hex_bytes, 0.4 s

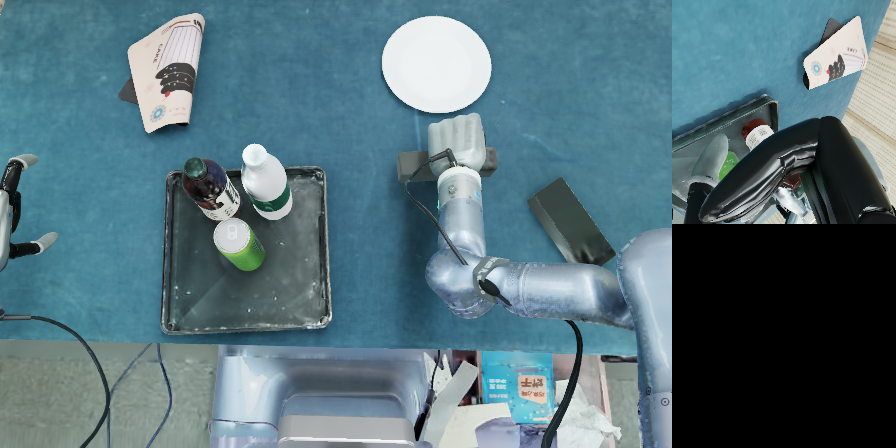R 184 795 315, -17 99 0, -7 -1 100, 37, tips -32 95 113, -48 127 133, -49 80 93, -60 80 76, -71 82 58. L -416 673 213, 43 72 55, -2 -60 80, 99, tips 21 64 142, 33 153 149, 41 67 105, 50 71 82, 66 73 70. Camera 866, -1 97 26, 100 1 0

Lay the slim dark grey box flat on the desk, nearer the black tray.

9288B19DC80080C820FFF800800800800800800800800800800800800800800800800800800800800800000800800800800800800800800800800800800800800800
